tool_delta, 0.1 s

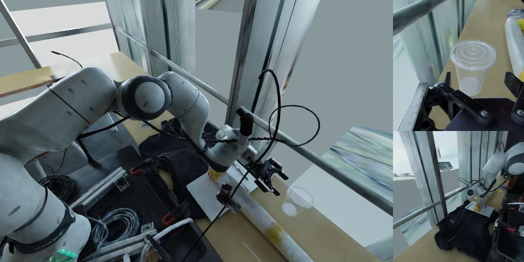R 354 683 382, 72 38 -57, -63 2 -78, 87. Camera 804, 0 69 72, 100 0 0

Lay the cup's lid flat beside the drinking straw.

R495500500498501498501
